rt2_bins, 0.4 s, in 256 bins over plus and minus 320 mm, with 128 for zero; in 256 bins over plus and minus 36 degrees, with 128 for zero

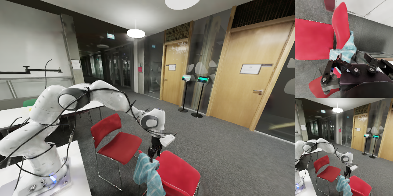R 527 -401 851, -25 -18 -95, -95 -14 28, 88. Camera 160 -710 1439, 64 70 -30, 74 -67 2

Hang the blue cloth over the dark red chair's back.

0 125 123 128 130 129 131 1
